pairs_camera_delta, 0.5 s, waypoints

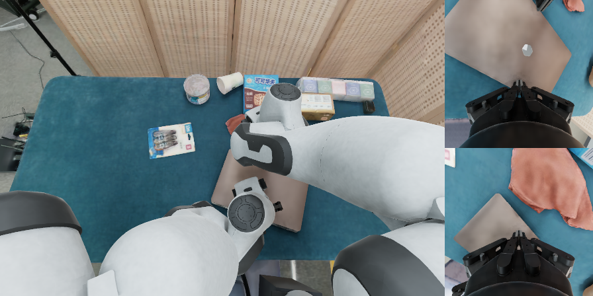R 128 36 818, -4 50 86, 86 -42 29, 1. L 131 204 755, 26 25 93, 92 -37 -16, 1. Camera 832, 1 -37 -93

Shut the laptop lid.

R: position x=-5 y=+8 z=+13 rotation rx=+0.0 ry=-2.1 rz=-2.8 grip=-1 | L: position x=+3 y=+5 z=+8 rotation rx=-0.2 ry=-1.1 rz=-2.4 grip=-1
